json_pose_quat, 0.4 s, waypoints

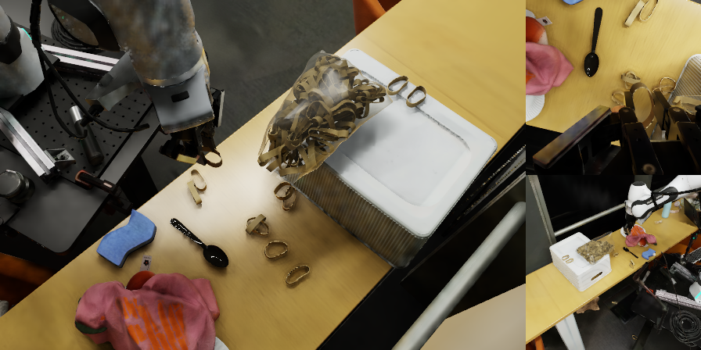R 566 -43 260, 12 0 -99, -2 100 0, 25. Camera 821 -320 900, -21 40 -89, 87 49 1
{"arm": {"position": [0.566, -0.043, 0.260], "rotation": [0.059, -0.012, 0.998, -0.001], "gripper": 0.025}}

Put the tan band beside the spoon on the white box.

{"arm": {"position": [0.571, 0.044, 0.323], "rotation": [0.071, -0.191, 0.979, 0.008], "gripper": 0.000}}
